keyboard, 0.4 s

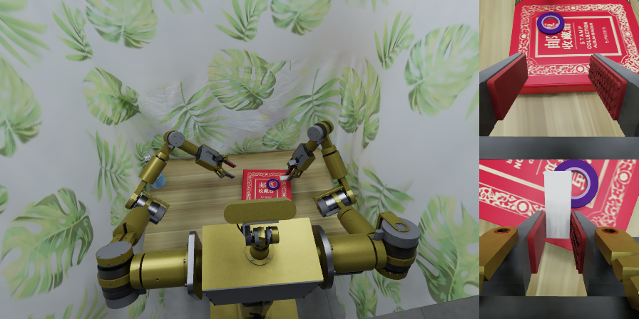R 219 1157 698, -34 94 -11, -27 2 96, 21. L -64 1106 701, 73 67 -7, -10 0 -100, 54. Camera 1306, -2 82 57, 100 3 0

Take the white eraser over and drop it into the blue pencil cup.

R> a21 r1 e3 j2 x6 L> d4 f1 w1 z2
